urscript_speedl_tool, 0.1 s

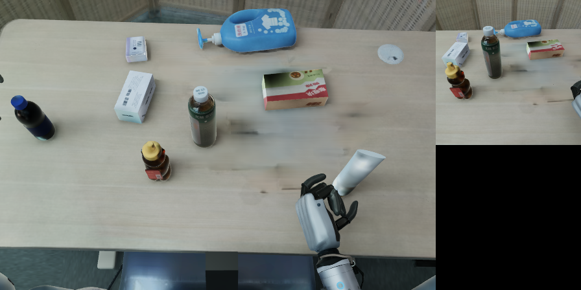R 243 692 240, 56 61 56, -71 -1 71, 69, tips -46 80 124, -60 139 133, -60 81 85, -71 68 75, -75 71 47. L -432 591 395, 50 85 19, -13 -15 98, 72, tips -10 78 131, 2 141 140, 8 93 80, 28 73 79, 49 83 86. Camera 834, 0 89 45, 100 0 0

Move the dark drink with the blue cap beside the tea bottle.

speedl(in_tool([0.000, 0.000, 0.000, 0.00, 0.00, 0.00]), a=5) # right
rq_move(62) # right
set_thumb([0.000, 0.000, 0.000]) # right
set_index([0.000, 0.000, 0.000]) # right
set_middle([0.000, 0.000, 0.000]) # right
set_ring([0.000, 0.000, 0.000]) # right
set_little([0.000, 0.000, 0.000]) # right
speedl(in_tool([0.091, 0.094, 0.058, 0.21, 0.00, -0.13]), a=5) # left
rq_move(73) # left
set_thumb([0.000, 0.000, 0.000]) # left
set_index([0.000, 0.000, 0.000]) # left
set_middle([0.000, 0.000, 0.000]) # left
set_ring([0.000, 0.000, 0.000]) # left
set_little([0.000, 0.000, 0.000]) # left
